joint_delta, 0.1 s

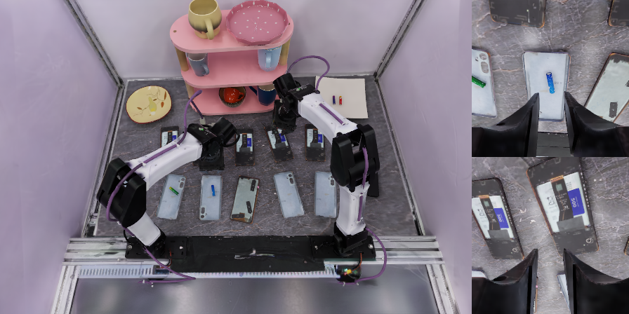R joints 22 115 97 -51 1 32, 398 -116 101, 32 14 -94, -12 -98 -18, 28. L joints -41 95 71 -56 -15 -41, 247 119 100, 29 8 -95, 4 -100 -7, 27. Camera -166 -2 989, 46 4 -89, 0 -100 -4

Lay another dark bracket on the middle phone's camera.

R542487453489514555501 L467464440534459457501
